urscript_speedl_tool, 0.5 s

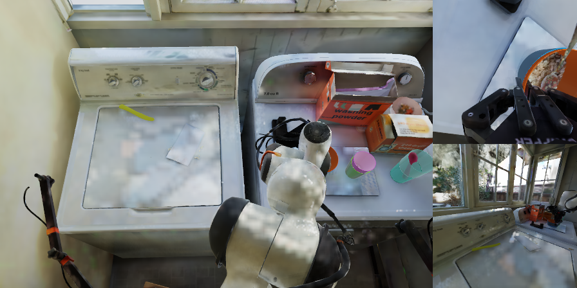R 354 1031 434, 23 97 12, 85 -26 46, 5. Camera 1090, 1 89 45, 100 -1 0

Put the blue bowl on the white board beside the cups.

speedl(in_tool([-0.002, 0.001, 0.002, 0.00, 0.00, 0.00]), a=5)
rq_move(255)
